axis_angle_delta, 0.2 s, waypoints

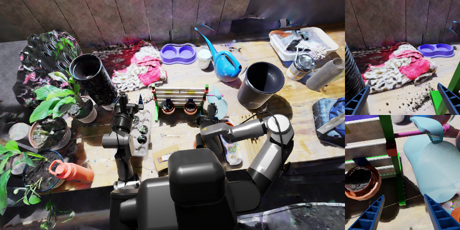R 426 -183 133, 72 -13 -68, -22 -97 -5, 63. L 535 222 237, 96 -13 -23, -13 -99 0, 101. Camera 19 30 1137, 39 -2 -92, -9 -100 -2

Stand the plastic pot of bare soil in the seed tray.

right position: 2.4 5.0 1.1; rotation: -0.13 -0.15 0.98 14.8; gripper: 7.2
